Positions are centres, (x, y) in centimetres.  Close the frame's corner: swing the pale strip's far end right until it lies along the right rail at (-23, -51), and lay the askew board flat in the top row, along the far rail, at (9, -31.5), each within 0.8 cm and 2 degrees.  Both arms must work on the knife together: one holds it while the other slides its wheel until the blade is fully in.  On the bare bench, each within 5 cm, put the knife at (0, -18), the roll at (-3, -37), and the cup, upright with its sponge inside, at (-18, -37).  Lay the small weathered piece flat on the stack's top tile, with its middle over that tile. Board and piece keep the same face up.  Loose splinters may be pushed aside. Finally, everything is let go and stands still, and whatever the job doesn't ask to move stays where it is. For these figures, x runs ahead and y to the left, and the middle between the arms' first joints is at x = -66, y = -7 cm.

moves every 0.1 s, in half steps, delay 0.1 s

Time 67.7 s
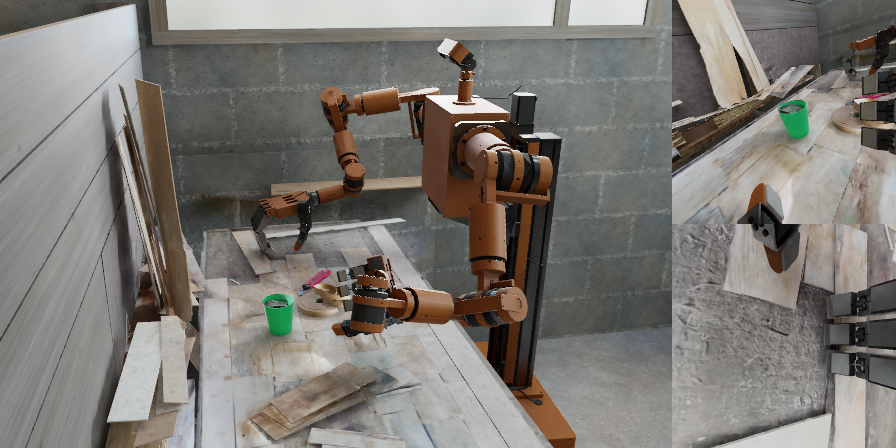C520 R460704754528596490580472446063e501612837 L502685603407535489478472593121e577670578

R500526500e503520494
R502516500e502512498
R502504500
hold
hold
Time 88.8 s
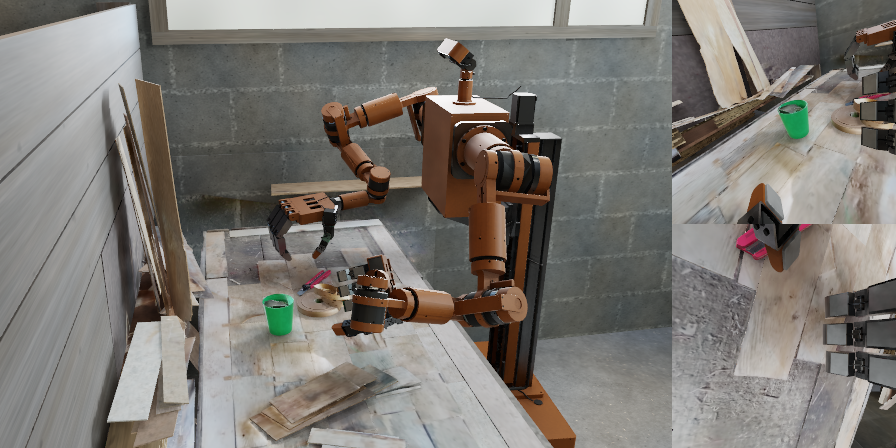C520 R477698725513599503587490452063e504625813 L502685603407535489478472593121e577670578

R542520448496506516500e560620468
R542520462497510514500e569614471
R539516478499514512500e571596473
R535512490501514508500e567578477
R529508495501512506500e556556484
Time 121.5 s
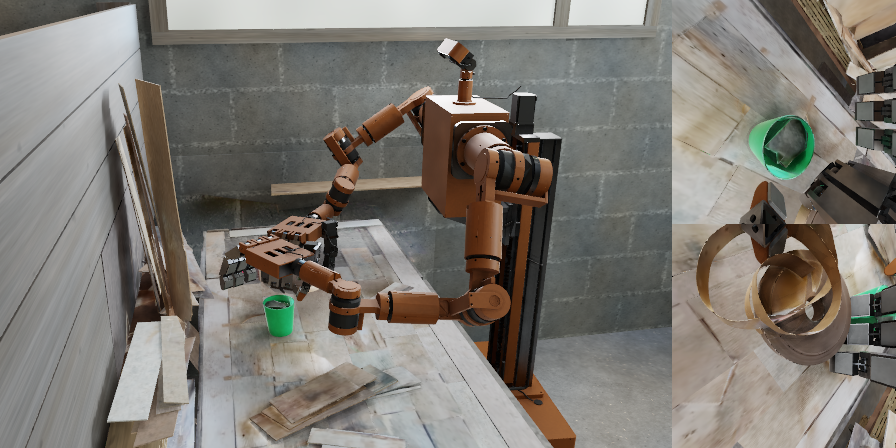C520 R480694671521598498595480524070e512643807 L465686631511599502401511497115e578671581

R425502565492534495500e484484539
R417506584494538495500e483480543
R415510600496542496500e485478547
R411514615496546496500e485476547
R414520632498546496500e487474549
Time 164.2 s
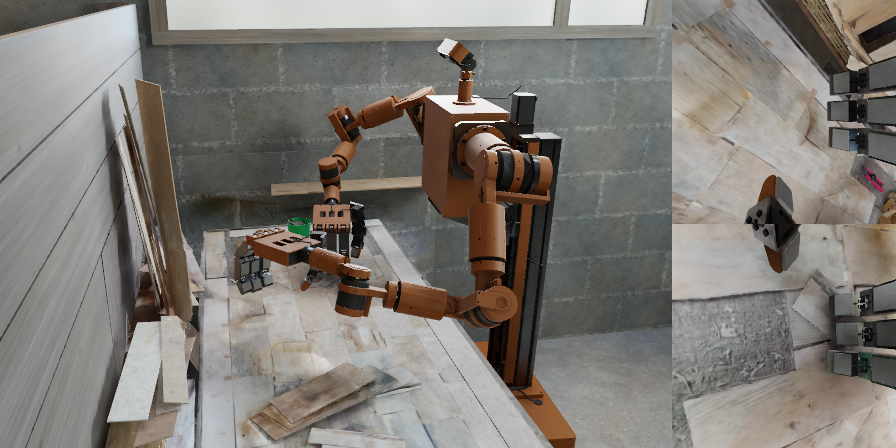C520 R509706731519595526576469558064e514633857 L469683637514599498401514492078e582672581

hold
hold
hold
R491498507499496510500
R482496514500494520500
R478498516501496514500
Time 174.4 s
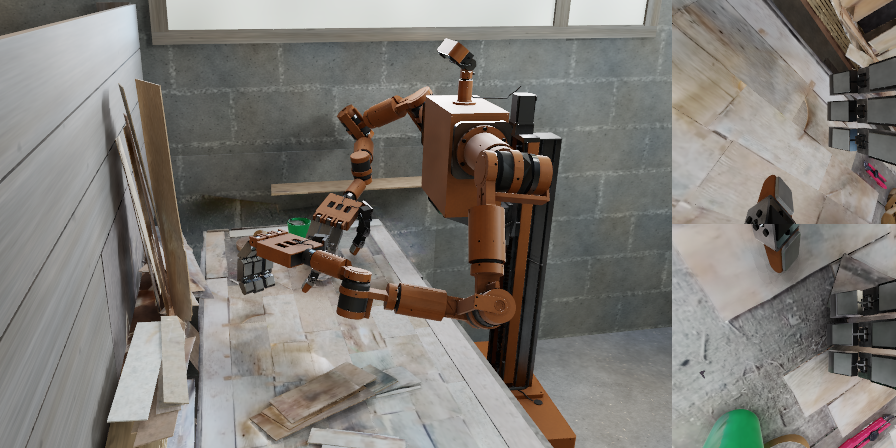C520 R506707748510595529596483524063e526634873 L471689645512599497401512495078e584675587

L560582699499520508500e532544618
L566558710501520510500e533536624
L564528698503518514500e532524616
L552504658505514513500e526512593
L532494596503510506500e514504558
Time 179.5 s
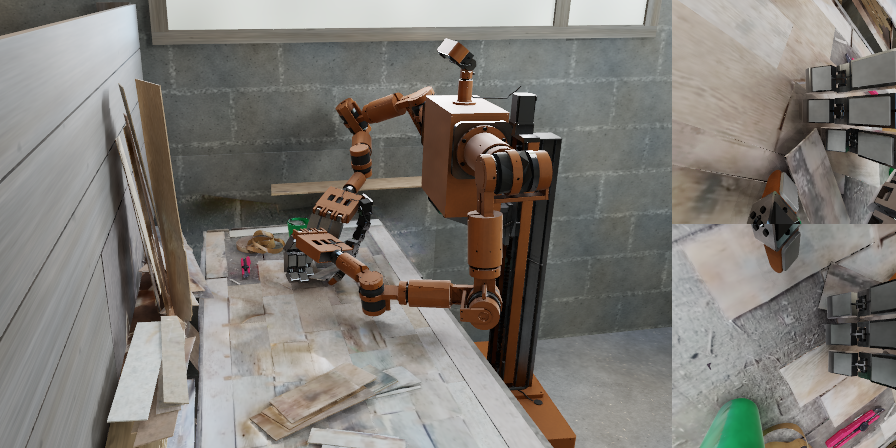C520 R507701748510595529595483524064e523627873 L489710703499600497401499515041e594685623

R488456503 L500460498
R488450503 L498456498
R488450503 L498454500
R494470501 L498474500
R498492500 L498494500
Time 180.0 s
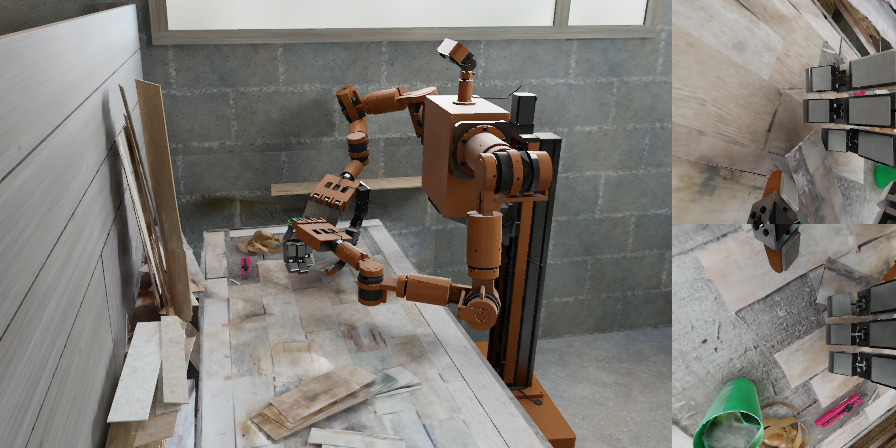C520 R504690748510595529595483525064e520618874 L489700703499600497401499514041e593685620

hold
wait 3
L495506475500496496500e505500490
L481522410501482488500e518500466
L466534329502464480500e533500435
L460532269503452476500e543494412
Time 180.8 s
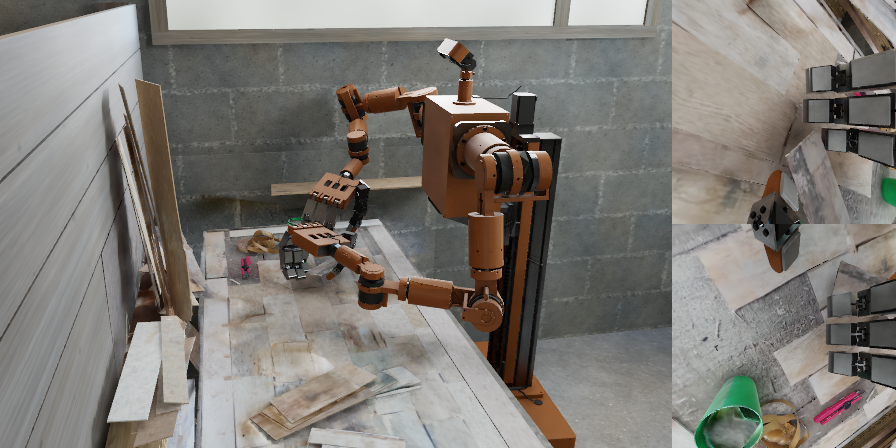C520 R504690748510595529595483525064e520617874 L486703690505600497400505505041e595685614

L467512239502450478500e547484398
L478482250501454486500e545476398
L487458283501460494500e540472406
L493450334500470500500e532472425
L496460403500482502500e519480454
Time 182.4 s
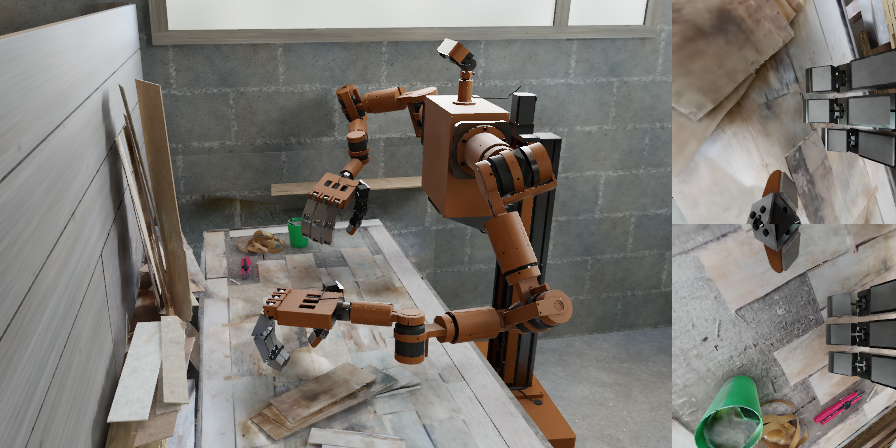C520 R504690748510595529595483525064e520617874 L480702585515599508419516443041e611678586

L577502269497460512500e528498499
L577492321497468512500e524498499
L554492387497478508500e516498500
L520496460500492504500e506500501
L505500494
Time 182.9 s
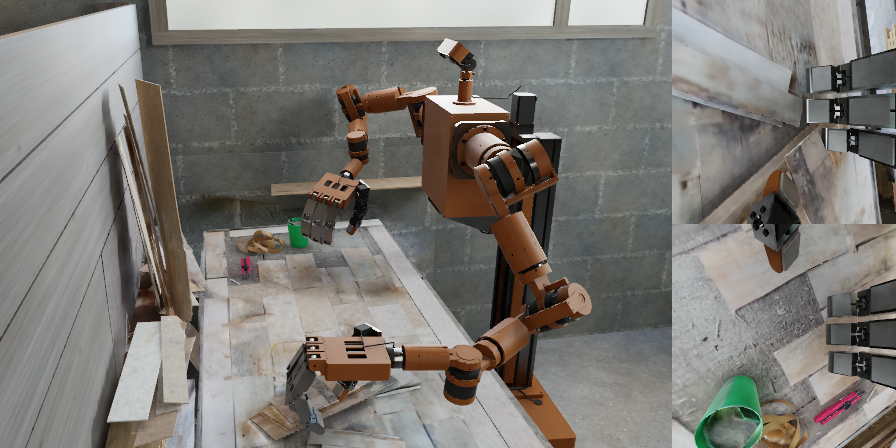C520 R504690748510595529595483525064e520617874 L496702538504600507438508422041e617678586

hold
hold
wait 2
L500508500
L500518500
L500520500
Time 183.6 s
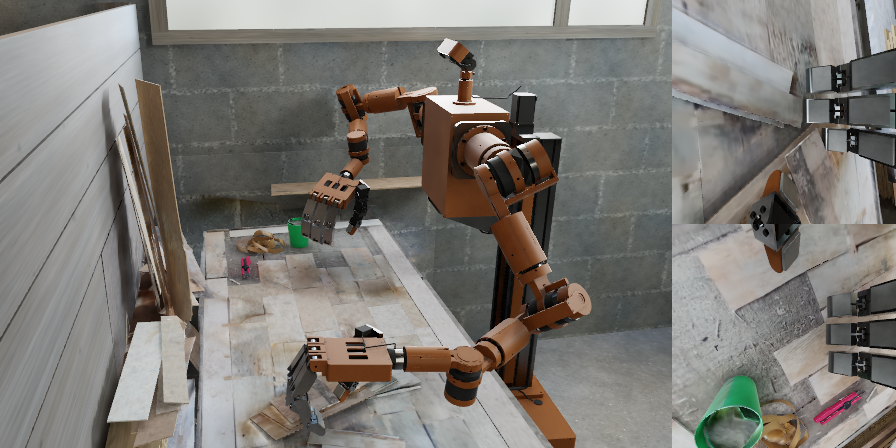C520 R504690748510595529595483525064e520617874 L497703538504600507438508422041e617678587

L498520500
L498510502500500500524
L500498502500500500524
L500498500500500500505
hold
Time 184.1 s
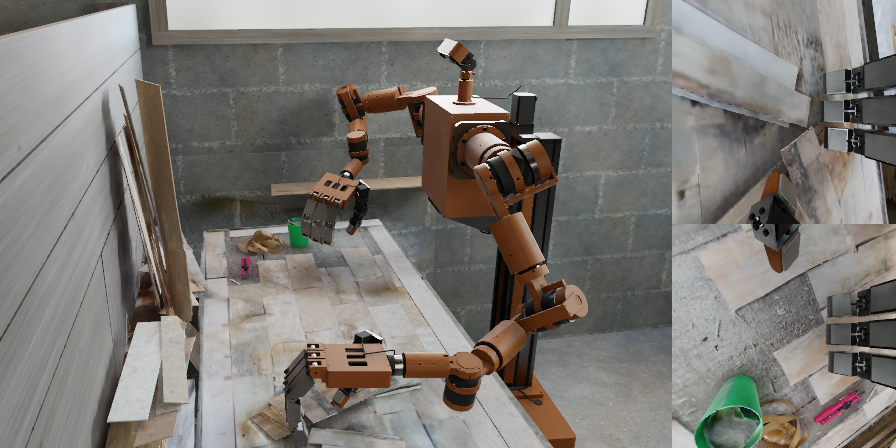C520 R504690748510595529595483525064e520617874 L496706538503600507438508422064e616679588

L500462500500500500513
L500426500500500500511
L500418498498500500526
L500426496498500498524
L502460498498500500506
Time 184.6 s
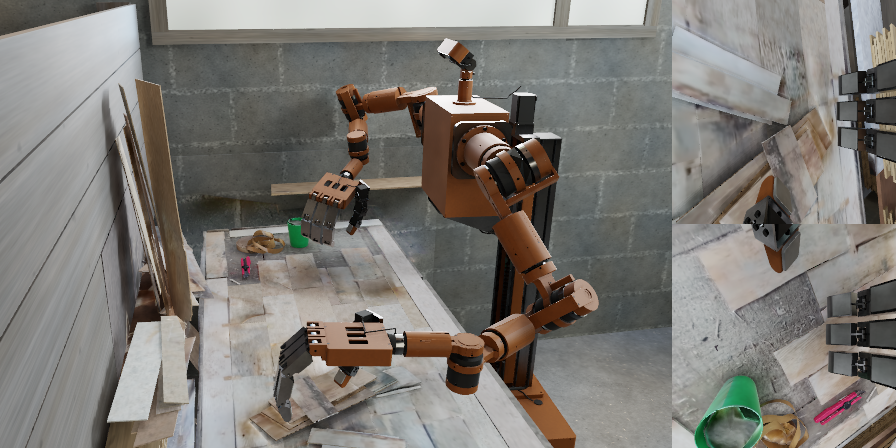C520 R504690748510595529595483525064e520617874 L496692538503600509438509422095e620676583

L502492498
hold
hold
hold
hold
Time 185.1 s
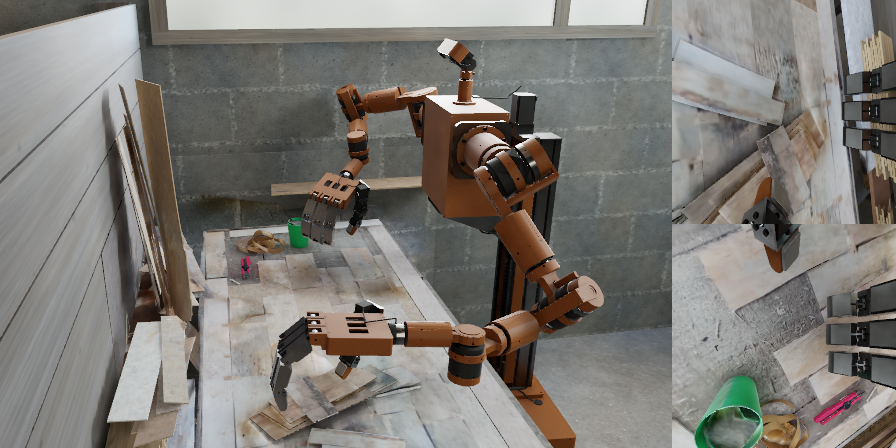C520 R504690748510595529595483525064e520617874 L496689538503600507438508422098e622674580

hold
hold
hold
hold
hold
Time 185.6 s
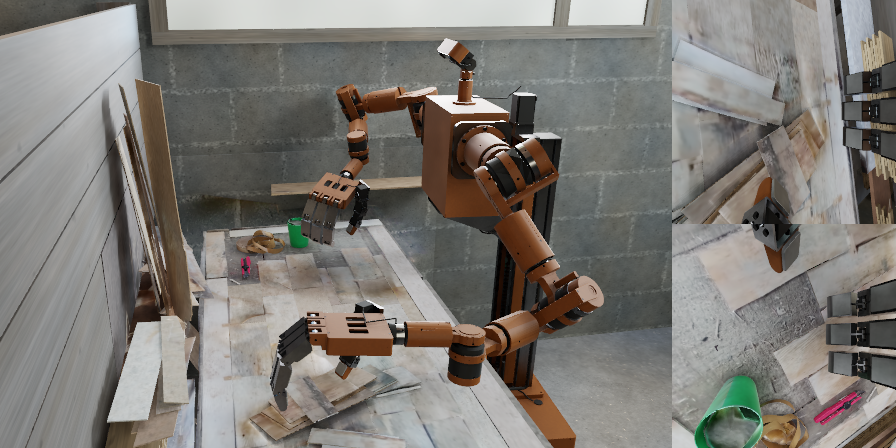C520 R504690748510595529595483525064e520617874 L496689538503600507438508422098e622674580

hold
hold
hold
hold
hold
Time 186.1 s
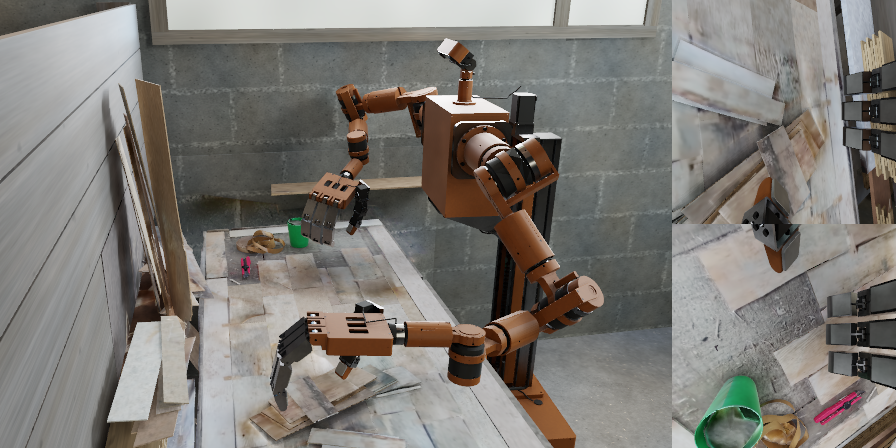C520 R504690748510595529595483525064e520617874 L496689538503600507438508422098e622674580

done
